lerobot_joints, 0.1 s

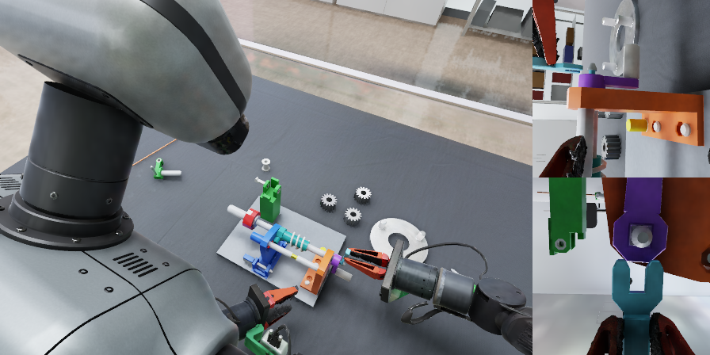R joints 7 114 -72 72 -41 67, 334 -203 137, -1 97 -25, -100 -1 0, 11. L joints 41 174 -54 143 76 27, 212 -125 93, 80 -52 -30, -35 0 -94, 51. Camera 4 -197 696, 57 33 -76, 50 -87 0
{"right_j1.pos": 7.0, "right_j2.pos": 113.6, "right_j3.pos": -72.1, "right_j4.pos": 72.0, "right_j5.pos": -41.2, "right_j6.pos": 67.2, "right_grip.pos": 13, "left_j1.pos": 40.9, "left_j2.pos": 173.8, "left_j3.pos": -54.5, "left_j4.pos": 142.7, "left_j5.pos": 75.5, "left_j6.pos": 26.7, "left_grip.pos": 61}

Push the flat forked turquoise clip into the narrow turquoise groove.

{"right_j1.pos": 6.9, "right_j2.pos": 113.5, "right_j3.pos": -71.7, "right_j4.pos": 71.1, "right_j5.pos": -40.7, "right_j6.pos": 67.9, "right_grip.pos": 0, "left_j1.pos": 40.9, "left_j2.pos": 173.8, "left_j3.pos": -54.5, "left_j4.pos": 142.7, "left_j5.pos": 75.5, "left_j6.pos": 26.7, "left_grip.pos": 60}
